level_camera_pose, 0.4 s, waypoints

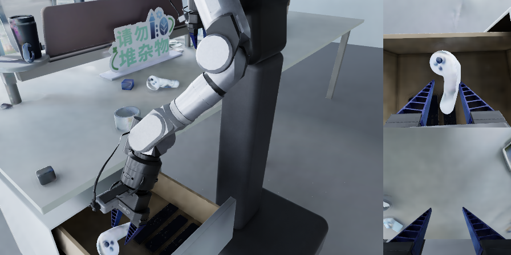R 41 382 1398, 0 100 1, 61 -1 79, 71. L -189 647 526, -36 87 -35, -74 -4 67, 54. Camera 754, 0 51 86, 100 0 0
R510596599500600501561499579071 L453662381464587465426496567054

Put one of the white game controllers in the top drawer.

R510596599500600501561499579072 L452668381465587464424497565013
